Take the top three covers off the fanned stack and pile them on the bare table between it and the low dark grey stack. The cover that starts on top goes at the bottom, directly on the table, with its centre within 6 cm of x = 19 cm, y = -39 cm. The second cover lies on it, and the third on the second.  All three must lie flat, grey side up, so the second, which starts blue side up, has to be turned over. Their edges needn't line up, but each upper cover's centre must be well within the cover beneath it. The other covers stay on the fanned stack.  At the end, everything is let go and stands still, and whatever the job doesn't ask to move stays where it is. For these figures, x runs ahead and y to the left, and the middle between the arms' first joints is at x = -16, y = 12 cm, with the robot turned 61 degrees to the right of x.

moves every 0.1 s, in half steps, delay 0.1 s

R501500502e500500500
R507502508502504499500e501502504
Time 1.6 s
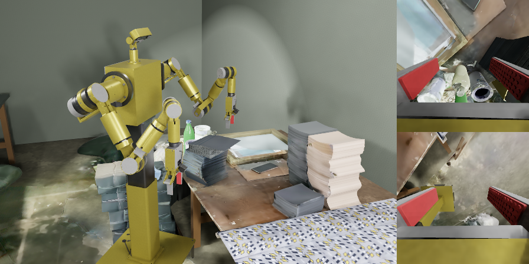C520 R478688580499600500466500406085e434659584 L552687779499600500463500407085e515657806

R511506513504508499500e501504508
R513508519507510495500e500506511
R515508524509514495500e500506511
R519512529509518497500e501506515
R523514534512522498500e502508516
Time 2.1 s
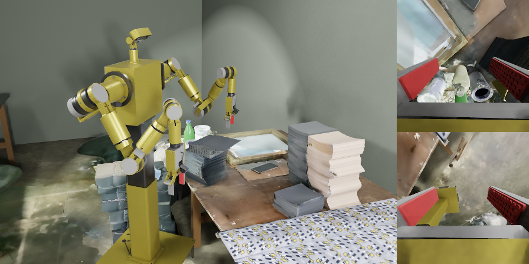C520 R481690584501600505456505410085e433660585 L552687779499600500463500407085e515657806

R525514540514526497500e500508517
R527514546514528497500e499510520
R528516549516530498500e500510523
R530516555519532500500e498512524
R532516559522536501500e498512524
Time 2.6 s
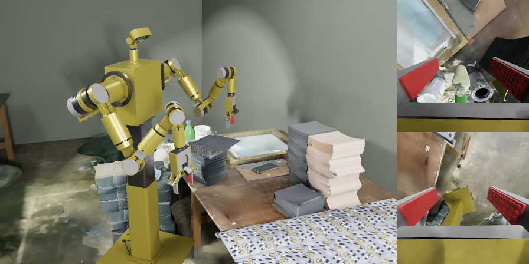C520 R488694595506598517433517427085e433662590 L552687779499600500463500407085e515657806

R532514561524538502500e497512527
R534512564525540504500e497512529
R535510568525540506500e498512530
R536508570528542507500e496512531
R536506570529544511500e496512531
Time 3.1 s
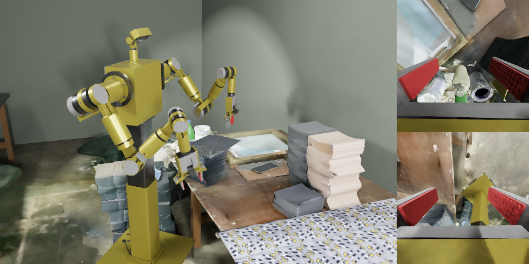C520 R497698612513593535410526464085e432666596 L552687779499600500463500407085e515657806

R536504572530544513500e497512533
R536500572533546514500e495512534
R536496572534546518500e495512534
R536494570535544519500e495510534
R536492570535544521500e493510534
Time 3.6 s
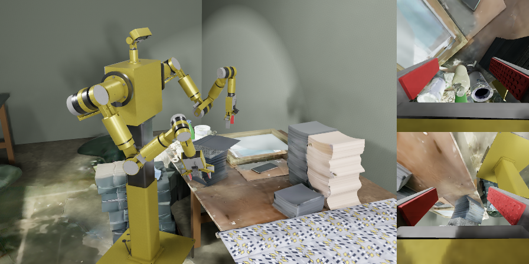C520 R507699631521581555402515515085e430669604 L552687779499600500463500407085e515657806

R537488568538544523500e493510534
R536486564538542524500e493508534
R535486562538542529500e493508534
R534484558538540529500e493508534
R534480554540538528500e491506535
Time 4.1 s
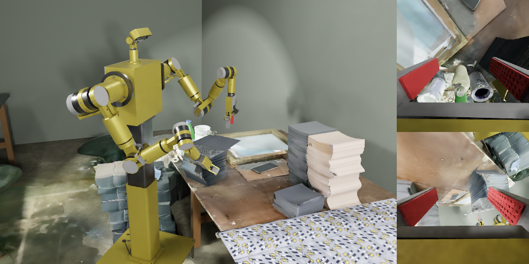C520 R517696648529565570419478554085e428671613 L552687779499600500463500407085e515657806

R535480549541536530500e492506532
R531480546539534531500e492504532
R532480542537532531500e492504532
R531480538537530531500e494502530
R529480534536528530500e491504529
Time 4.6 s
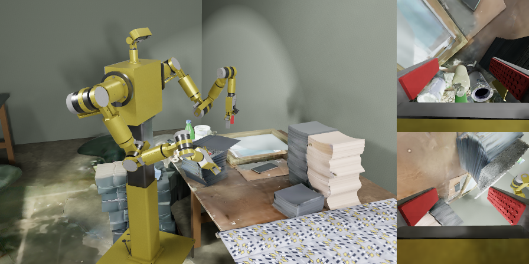C520 R526691661538547580453435560085e426673621 L552687779499600500463500407085e515657806

R528480530535526528500e493502528
R524482525534522528500e492502526
R523484522533520526500e495500523
R524486519530520523500e494500524
R521486516526516520500e495500521
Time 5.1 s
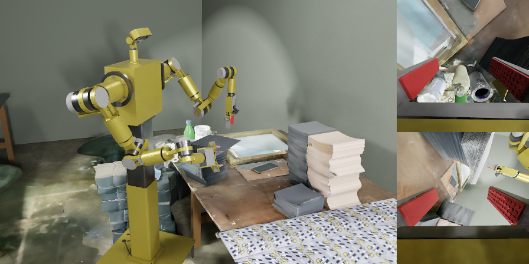C520 R532686668546532583488410541085e424673627 L552687779499600500463500407085e515657806

R517488513524514519500e498498518
R515490512521512518500e498498518
R512490510517508513500e498498513
R511492507512508510500e500498511
R510496503509506507500e499500509
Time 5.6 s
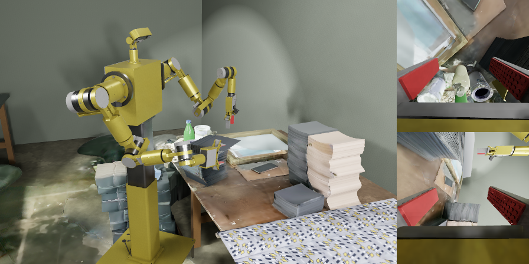C520 R536684671551523583508403522085e423673631 L552687779499600500463500407085e515657806

R505498502505502502500e502498506
Re501498504
hold
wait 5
R502502512506500498460
R504506522511500494460
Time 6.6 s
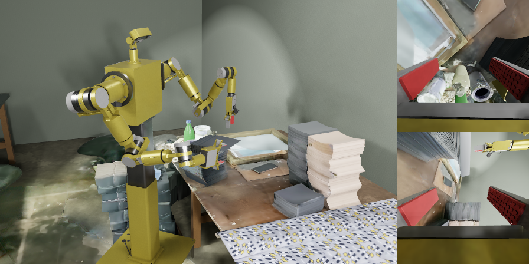C520 R537683672552521583511402518080e422674632 L552687779499600500463500407085e515657806

R505508526510500492460e478516480
R503508527511500494480e475516473
R501512525511500494500
R502510516507500495505
R504506518506500498495e489508476
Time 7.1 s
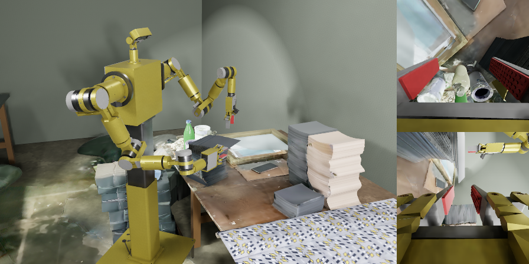C520 R538685679553509584505400508033e419676629 L552687779499600500463500407085e515657806

R508504523505500496494e489510468
R505508526503500497500
R509506524506500498500
R509504524507500495500e503502478
R506506517e496506465
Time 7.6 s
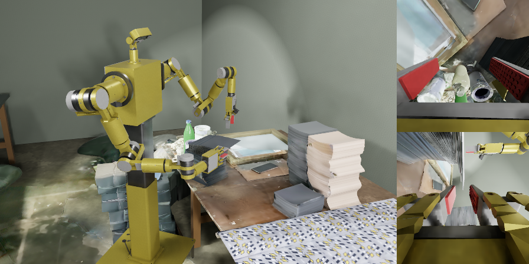C520 R540686685554502584502400501027e418676626 L552687779499600500463500407085e515657806

R505502513500500500493
R507504514500500500493
R503500509502500499476e504500482
R501498502500500500482e499502479
R496502501498498501492
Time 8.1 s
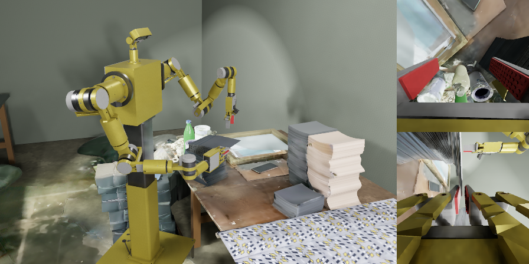C520 R542686689554500584501400499004e418677622 L552687779499600500463500407085e515657806

hold
hold
hold
R501494497
R503486497
R521478486500504500500e511496464
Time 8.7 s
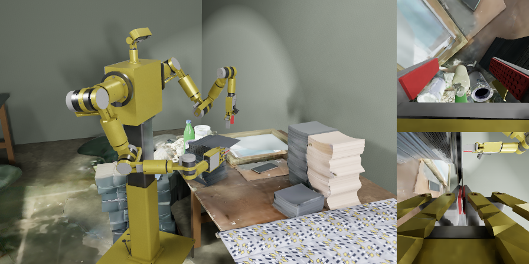C520 R542686688554500584501400500001e419677620 L552687779499600500463500407085e515657806

R538472476499506498500e517492453
R551462465499508498500
R565450457500510500500
R567448457500510500500e540474462
R569446454500512500500e540472458
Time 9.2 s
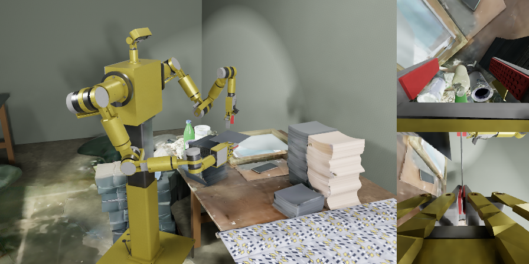C520 R555675680560500580500400500001e426673613 L552687779499600500463500407085e515657806

R568450452497512499500
R569448454497510499500
R552460467500508500500
R536470476500506500500
R517484489e512488479
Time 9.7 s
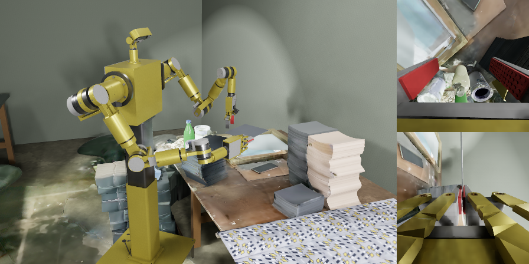C520 R571663669567500574500400500001e435666606 L552687779499600500463500407085e515657806

R506496498e502494482
hold
hold
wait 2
R507540485497504503500e496504501
R519642446486514515500e489508506
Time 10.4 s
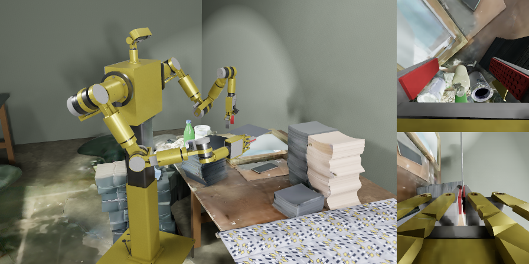C520 R574663667569501572501400501001e436665604 L552687779499600500463500407085e515657806

R511744411475522530500e482514509
R478796404470522536500e478518510
R449774418472516534500e480516509
R451680452483510525500e487510505
R478566485495504510500e494504502
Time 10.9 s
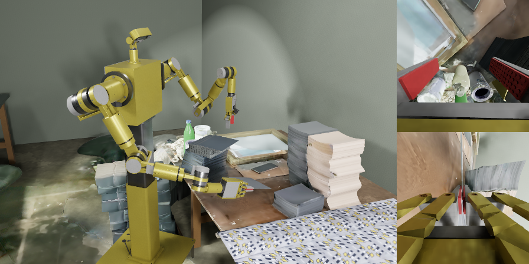C520 R569726645575535556529406521001e433668605 L552687779499600500463500407085e515657806

R495510498
hold
hold
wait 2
R500512500
R500524500
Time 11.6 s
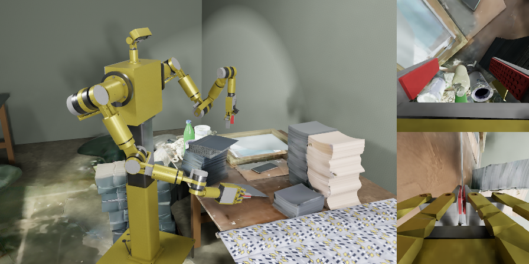C520 R567732644574538555531408522001e432668606 L552687779499600500463500407085e515657806

R501520502499500503514
R507504502497500503510
R501514502494500508521
R497524503491500512514e501496480
R495528504490498512520e505494477
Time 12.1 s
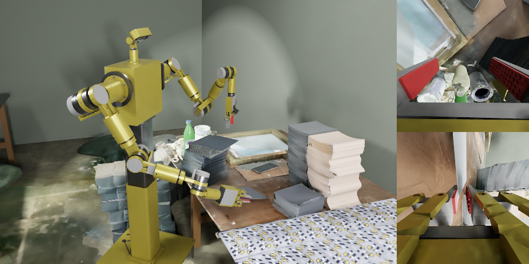C520 R568736645573543554535410525017e434667606 L552687779499600500463500407085e515657806

R491530505488496513512
R497516499493500509508
R489506493
R480502486
R477504483
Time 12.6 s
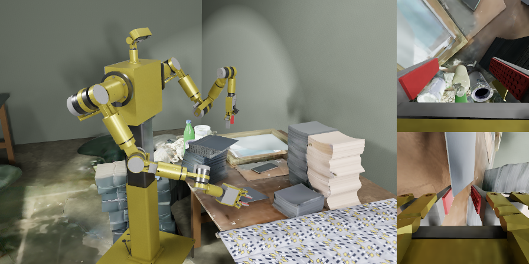C520 R567739644569551551541414530032e434666602 L552687779499600500463500407085e515657806

R478504485
R478502485
R486502490e484506480
R479478482e465512468
R462452471
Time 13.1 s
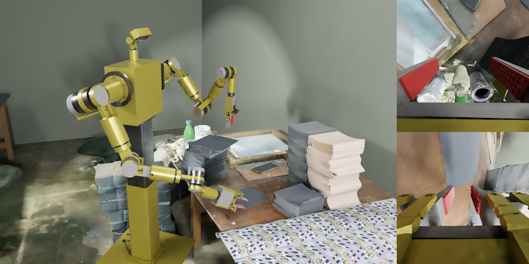C520 R561739641569552551542414530032e427670598 L552687779499600500463500407085e515657806

R469432507502494495500
R479424542507490491500
R479424554509488490500
R475424556509488490500
R473424554510488492500
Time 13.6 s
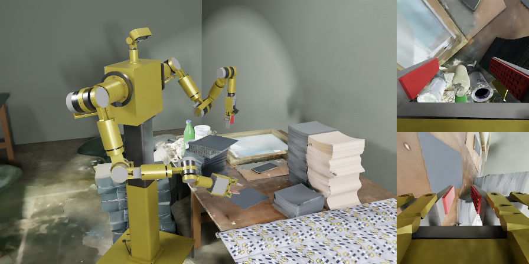C520 R554720647568545558534410529032e418673594 L552687779499600500463500407085e515657806

R471424555508486493500
R471428555507488491500
R471426555509488490500
R466426555510488492500
R465426551509488490500
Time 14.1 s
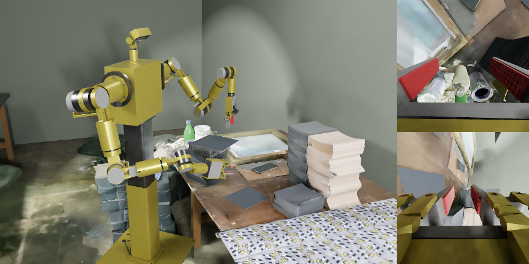C520 R546700662563534570524406524032e414675593 L552687779499600500463500407085e515657806

R467434546509486490500
R470444541508488493500
R478458529507488491500
R482472521509488490500
R490480512505494496500
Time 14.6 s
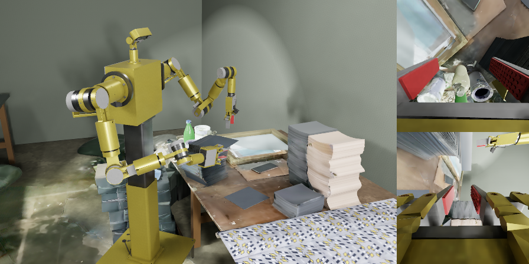C520 R537685674556522580513403518032e413675593 L552687779499600500463500407085e515657806

R496490506
R497496503
hold
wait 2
R500502513505500496500
R498506524513500493500
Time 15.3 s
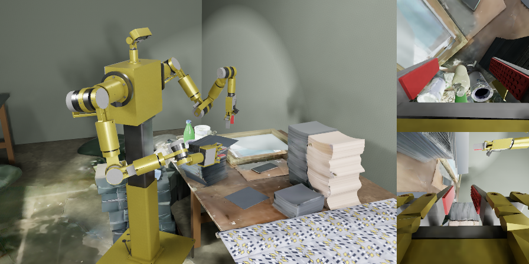C520 R536683675555520581511402517032e413675593 L552687779499600500463500407085e515657806

R497510527514500493500
R497510527513500493500
R499508522511500494500
R502506523509500495496
R505504526507500495500
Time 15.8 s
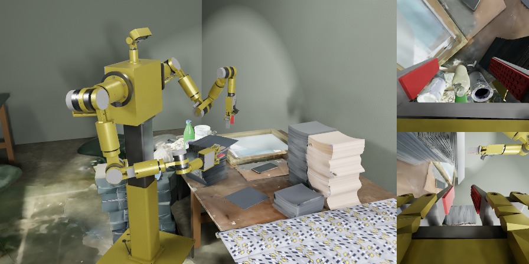C520 R536685682555508583504400507032e411678601 L552687779499600500463500407085e515657806

R506504528507500495500
R508504527509500495500
R504502516506498498500
R503500509503500501493
R506500511502500499492
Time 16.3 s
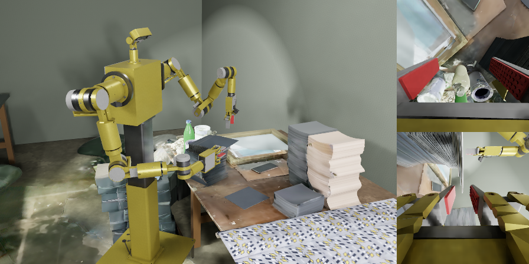C520 R537687688555501583501400501027e412679607 L552687779499600500463500407085e515657806

R503500508502500499475
R501502502500500500481e503498490
R500500500500500500493e502498489
hold
hold
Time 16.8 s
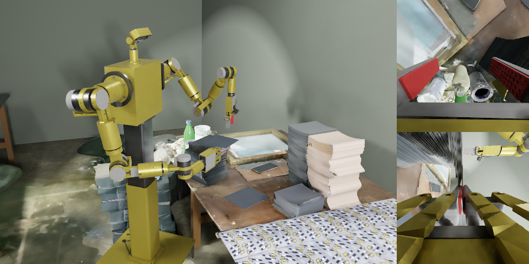C520 R537687689555500583501400500001e413678607 L552687779499600500463500407085e515657806

hold
R502494499
R504486499
R519476487
R536472476
R554460466500502500500
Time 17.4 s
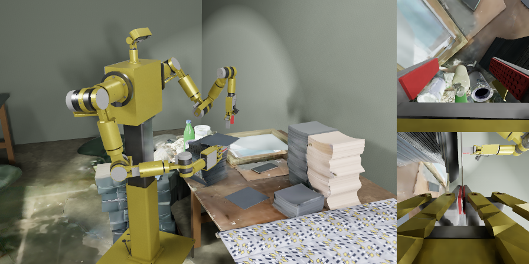C520 R540683687555500583500400500001e416677606 L552687779499600500463500407085e515657806

R565450456500504500500
R569448454
R569446454499504498500
R570446452e555456470
R569446454500504500500e559448470
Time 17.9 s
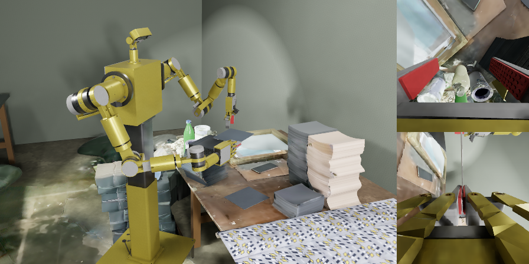C520 R558670676558500581500400500001e430669600 L552687779499600500463500407085e515657806

R553458464
R538472476
R521482486472502463500
R505496496444502427500
R500496500441500419500
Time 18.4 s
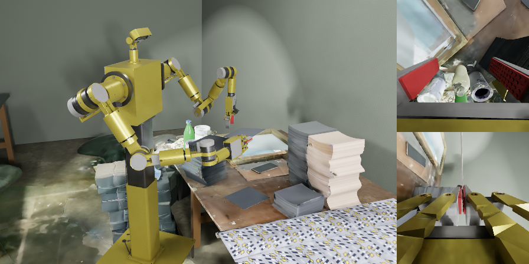C520 R569662668560501580480403516001e440660597 L552687779499600500463500407085e515657806

R500500500441500419500
R500500500439500420500
R500498500440500422500
R500498500442500421500
R500500500441500419500
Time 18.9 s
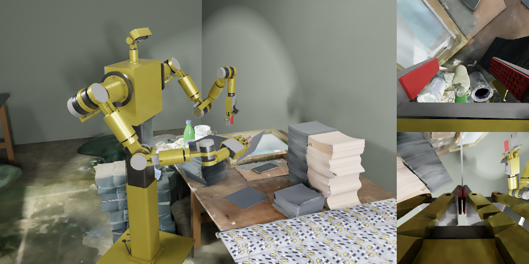C520 R569661668560501580424470558001e440661600 L552687779499600500463500407085e515657806

R503500501440500422500e501498496
R503500501440500422500e501498491
R498500501439500420500
R499500498441500419500
R500500500442500421500
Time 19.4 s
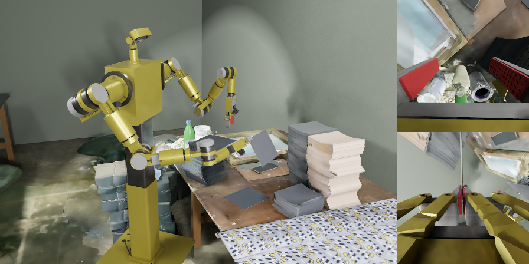C520 R568661668560500580439564546001e440661601 L552687779499600500463500407085e515657806

R502498499439500420500
R500500500467500456500
R500498500496500495500
Re499498490
hold
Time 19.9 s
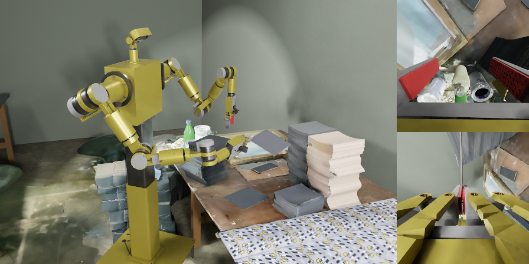C520 R568661668560500580474595519001e440661602 L552687779499600500463500407085e515657806

hold
hold
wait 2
R496522501496502499500e494506500
R482582504484502502500e477520502
R462648505470502504500e459536504
